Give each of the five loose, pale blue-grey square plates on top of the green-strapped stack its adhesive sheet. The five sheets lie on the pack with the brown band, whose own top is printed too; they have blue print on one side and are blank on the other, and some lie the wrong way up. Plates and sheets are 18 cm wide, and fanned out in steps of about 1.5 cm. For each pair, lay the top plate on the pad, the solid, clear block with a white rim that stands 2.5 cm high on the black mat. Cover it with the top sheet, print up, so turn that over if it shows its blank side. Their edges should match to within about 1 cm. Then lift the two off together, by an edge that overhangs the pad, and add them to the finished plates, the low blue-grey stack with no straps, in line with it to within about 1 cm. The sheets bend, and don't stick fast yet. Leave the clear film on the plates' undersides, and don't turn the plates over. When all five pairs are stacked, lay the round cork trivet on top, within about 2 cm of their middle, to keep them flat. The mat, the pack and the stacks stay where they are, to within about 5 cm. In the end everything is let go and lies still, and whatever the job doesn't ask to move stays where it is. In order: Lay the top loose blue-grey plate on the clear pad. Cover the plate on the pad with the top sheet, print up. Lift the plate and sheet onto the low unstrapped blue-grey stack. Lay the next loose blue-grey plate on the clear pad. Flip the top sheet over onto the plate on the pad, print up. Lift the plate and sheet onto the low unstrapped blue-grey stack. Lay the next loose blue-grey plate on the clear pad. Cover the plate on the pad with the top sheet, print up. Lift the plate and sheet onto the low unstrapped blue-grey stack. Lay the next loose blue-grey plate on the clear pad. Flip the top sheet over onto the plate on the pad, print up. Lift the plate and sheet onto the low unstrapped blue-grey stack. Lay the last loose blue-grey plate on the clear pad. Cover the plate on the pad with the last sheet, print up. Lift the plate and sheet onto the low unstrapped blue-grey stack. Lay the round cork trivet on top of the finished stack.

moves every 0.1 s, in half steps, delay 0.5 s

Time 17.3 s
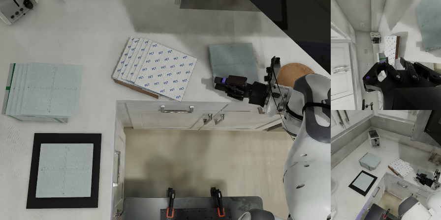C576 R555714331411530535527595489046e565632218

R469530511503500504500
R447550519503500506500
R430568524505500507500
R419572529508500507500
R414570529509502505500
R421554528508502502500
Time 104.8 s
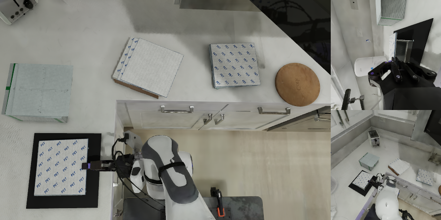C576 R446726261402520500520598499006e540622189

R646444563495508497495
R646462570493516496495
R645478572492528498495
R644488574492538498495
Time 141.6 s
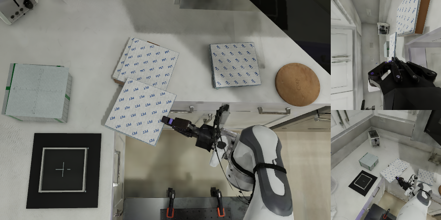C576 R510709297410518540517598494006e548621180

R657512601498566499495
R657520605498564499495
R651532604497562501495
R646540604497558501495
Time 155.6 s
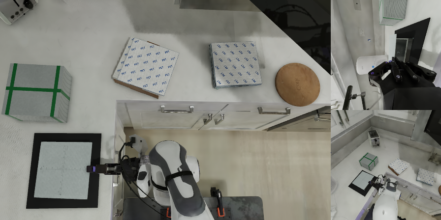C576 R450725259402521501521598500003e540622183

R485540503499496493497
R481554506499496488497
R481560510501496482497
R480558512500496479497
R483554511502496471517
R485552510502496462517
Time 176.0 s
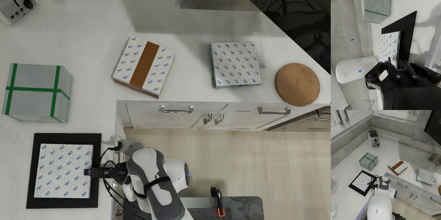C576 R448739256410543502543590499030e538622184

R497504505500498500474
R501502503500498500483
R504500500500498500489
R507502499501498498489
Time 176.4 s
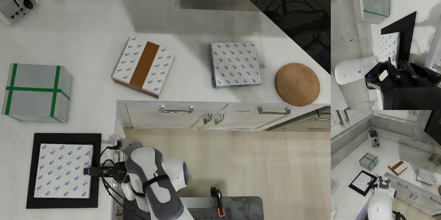C576 R447739257410543502543590499028e538622185

R507502499501500498489
R506502497
R506502497
R506502497
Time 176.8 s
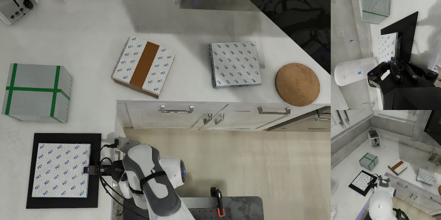C576 R445740258410544502543590498011e538622188

R506502497
R505482498501500510490
R505464498502500522490
R504432497502500535490
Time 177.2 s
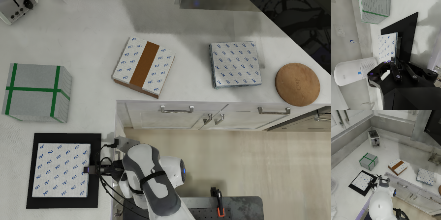C576 R445740258410544502544590498011e538622188

R504406497502500547490
R510386503504502548491
R519376508503504545492
R545372522504504534494
R566368533504504527494
R599378549502502517494
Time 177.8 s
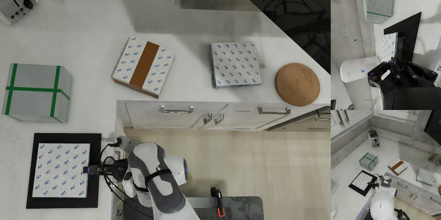C576 R446736258407536501536593498009e539622188

R622388559501500510494
R642412570500504504494
R650430581498508504494
R652454589498520504494
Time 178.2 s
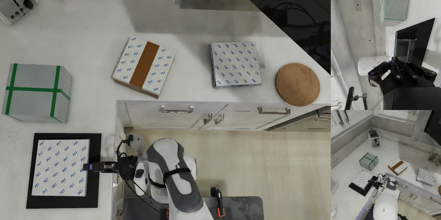C576 R448724260402519501519598498006e540622185

R652470593498530504495
R651482595498542504494
R653490596498550504494
R655496600497558501494
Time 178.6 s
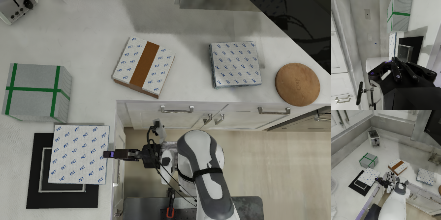C576 R469710271401516504516599500006e543621178

R657500601497564501494
R656498603498568504495
R657498601498570504495
R659498602498570504495
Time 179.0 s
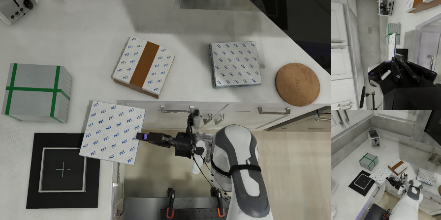C576 R494708285404517522517598497006e545621178

R660500600499570502495
R662500604501570503495
R664502609502568501495
R665510614502568501495
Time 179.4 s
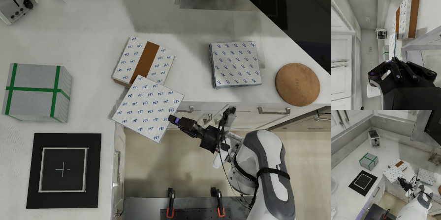C576 R519711300416520551518598490006e547621178

R666518617500566500495
R661528614500564500495
R657534614498562499495
R634534602498554499495
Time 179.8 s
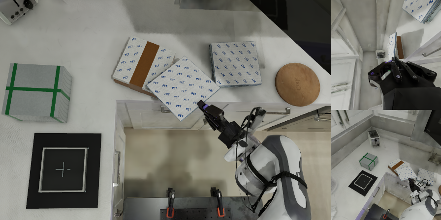C576 R541712312437522574514597483006e547621179

R614532591498546499495
R575522568500528500495
R543512546500516500495
R522502530503508499495
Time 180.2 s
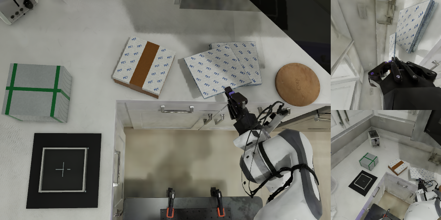C576 R568715327470523593507597478006e551622188

R512494520503506499495
R508490515503506499495
R506488515
R502492513
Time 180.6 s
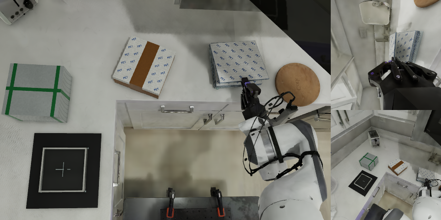C576 R583719336489525596502597475006e556623198

R498496508
R494502506
R496502503
hold
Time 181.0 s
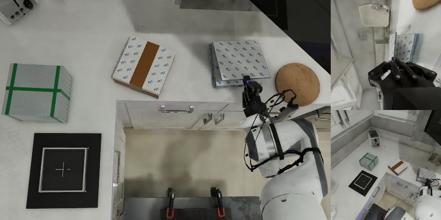C576 R585720338492525596501597475006e557624201

hold
hold
hold
hold
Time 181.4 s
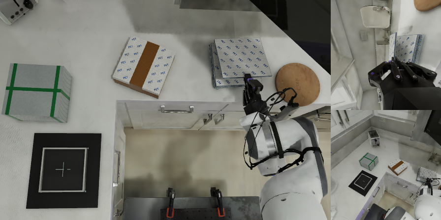C576 R586719340493524597501597476006e557624201

hold
hold
R500510500
R501520498498498499495
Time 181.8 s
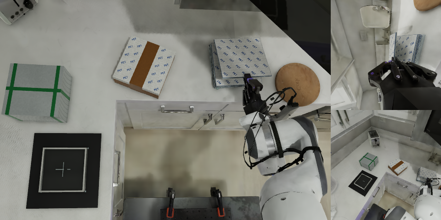C576 R586719340493524597501597476006e557624202

R501530498
R501536498498496499495
R500526500
R499516502
R498504504
R498498504504496500495
R498496504504496500495
R496496503504496500495
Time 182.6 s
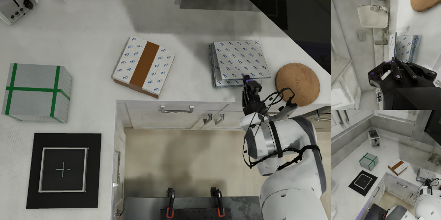C576 R586723339494526596501596474006e558625203

R497506501488496501517
R497516501473496499517
R501528503451498498515
R499532506437502498506
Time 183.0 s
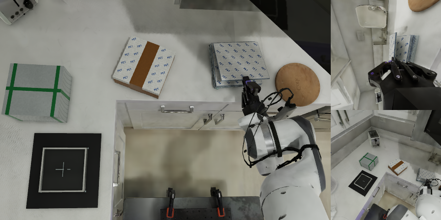C576 R586725339494527596502596473006e558625204

R497530510437504498500
R498528512443506496500
R501522512462508500500
R504516509479508500500
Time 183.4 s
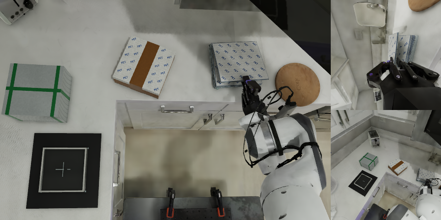C576 R586726339491533594504595468019e558625205

R507510504490510501500
R510506499495508502500
R510502490495508502500
R510498482497506501500
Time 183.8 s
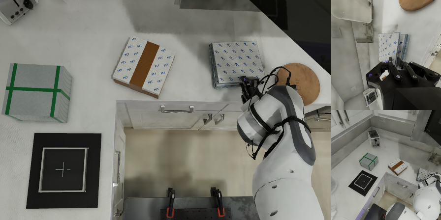C576 R585730340490559580508581442022e557626207

R508494473
R509490462499502497500
R524474460499494488500
R537456465501486478500
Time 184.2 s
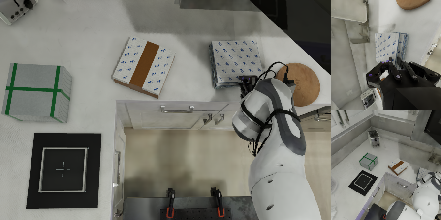C576 R585732340491563577507577437022e557627209

R563440489500468457500
R581432510499456443500
R605450536494438426500
R622470561490426417500
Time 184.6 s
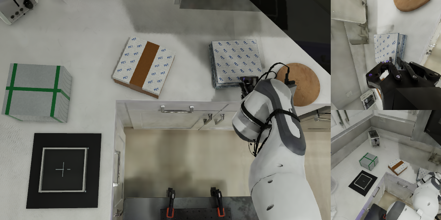C576 R586732339492564576507577436022e557627209

R637506579484414412534
R648538592480408407534
R655562600478408415531
R658572608477410421522
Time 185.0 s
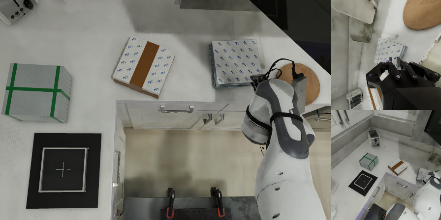C576 R594726339495566575530573438022e557626206

R655574609475424441513
R652572610476440455500
R633572599478462474500
R617570591483476486500
